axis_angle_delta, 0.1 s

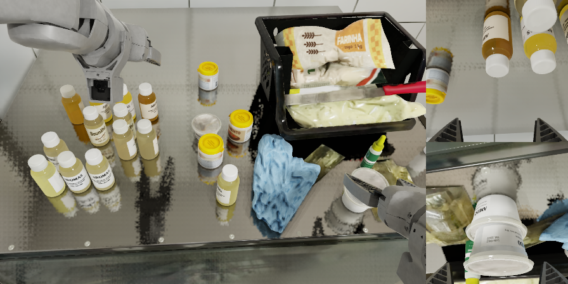R 531 -483 90, 78 -14 -61, 17 98 -1, 87. L 807 -42 175, 74 -11 -67, 15 99 0, 71. Camera 246 -148 547, 65 -7 -75, -7 -100 4

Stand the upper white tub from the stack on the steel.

right position: 0.0 0.1 -0.8; rotation: 0.85 -0.41 0.33 0.3; gripper: 8.7
left position: 0.0 0.0 0.0; rotation: 0.04 0.99 -0.15 0.1; gripper: 7.3
